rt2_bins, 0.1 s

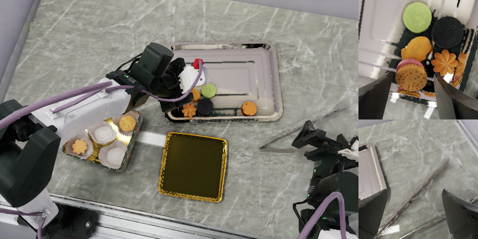R 340 -322 118, 97 -18 -18, -20 -98 -9, 83. L 399 56 42, 33 -60 -73, -91 -42 -6, 64. Camera 146 4 767, 23 5 -97, 20 -98 -1

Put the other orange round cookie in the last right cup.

0 128 128 128 128 128 128 0 128 128 128 128 128 128 57
